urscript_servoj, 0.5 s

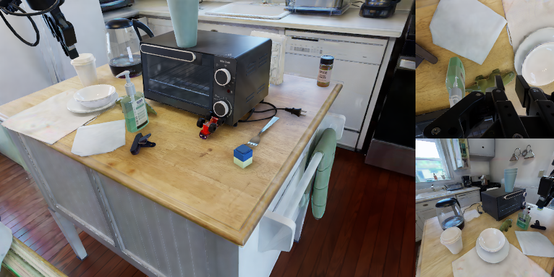R joints 4 -28 14 -155 11 139 26, 401 130 239, 19 7 -98, 27 95 13, 22. Camera -20 -540 437, 69 45 -56, 52 -86 -5
servoj([0.0721, -0.4868, 0.2386, -2.7090, 0.1906, 2.4238, 0.4597])
rq_move(193)

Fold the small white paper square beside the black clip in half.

servoj([0.0911, -0.5559, 0.1355, -2.9312, 0.3343, 2.5949, 0.4006])
rq_move(191)
